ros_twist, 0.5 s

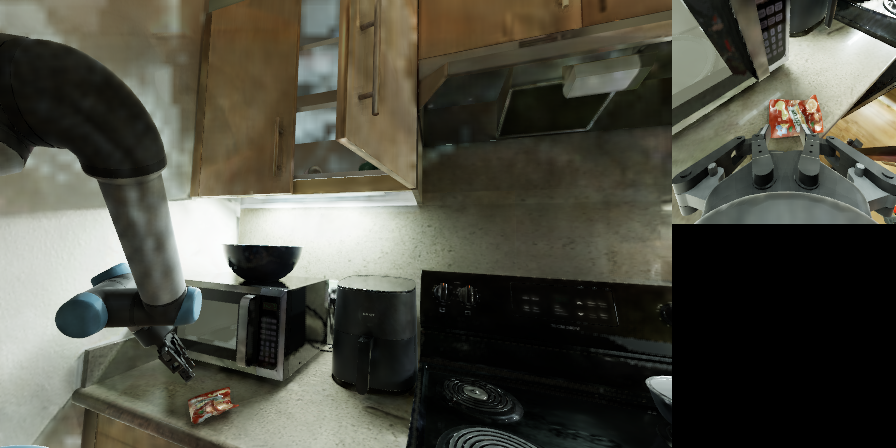R 424 289 95, 43 -38 -82, -66 -75 0, 47. Camera -92 -301 420, 93 37 7, 37 -93 4

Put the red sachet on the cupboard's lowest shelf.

twist: {linear: {x: 0.023, y: -0.024, z: -0.009}, angular: {x: 0.00, y: 0.00, z: 0.00}}
gripper: {position: 0.047}
